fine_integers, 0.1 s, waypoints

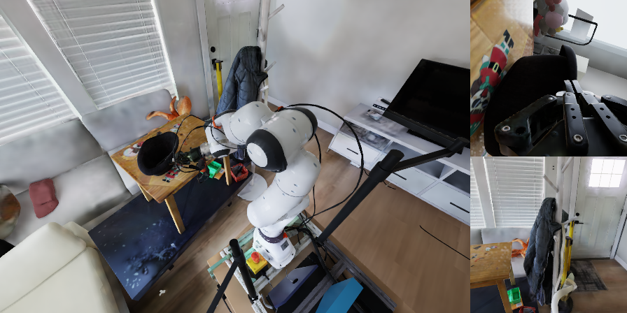R 503 249 645, 40 90 -18, -21 28 94, 4. Camera -175 331 1330, 55 -39 -73, -58 -81 0
50341,24904,64497,1153,21125,16511,432

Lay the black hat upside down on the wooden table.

49586,25201,64012,725,21057,16312,0
